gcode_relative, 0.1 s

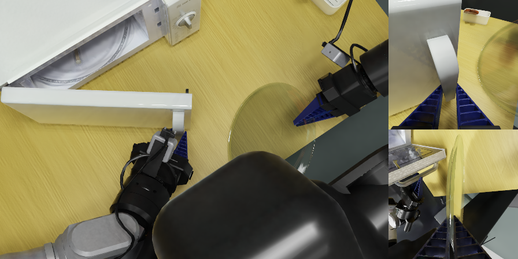R 163 -270 174, 14 81 -58, -48 -45 -75, 8. L 280 -62 138, 46 -73 -51, -85 -53 0, 23. Camera 131 0 1116, 14 -9 -99, -56 -83 0

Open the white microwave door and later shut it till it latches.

T1 G91 G1 X1.5 Y-0.7 Z4.1 A-2.1 B1.2 C0.6 S0.0
T2 G91 G1 X-3.7 Y3.3 Z-0.1 A0.0 B-0.1 C-0.9 S0.0
